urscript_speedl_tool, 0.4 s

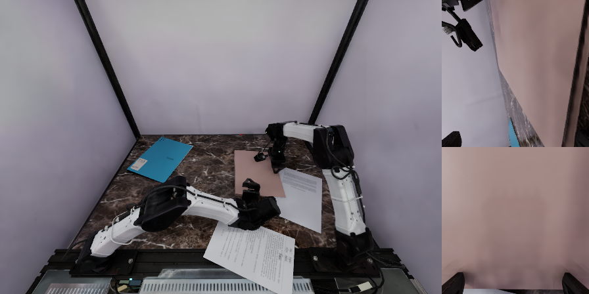R 284 654 604, 3 100 0, 4 0 100, 86. L 113 617 426, 6 33 94, -11 94 -32, 96. Camera 675, 0 65 76, 100 1 0

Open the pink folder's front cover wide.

speedl(in_tool([0.001, 0.000, 0.000, 0.00, 0.00, 0.00]), a=5) # right
rq_move(27) # right
speedl(in_tool([0.000, -0.008, 0.018, 0.00, 0.00, 0.00]), a=5) # left
rq_move(0) # left
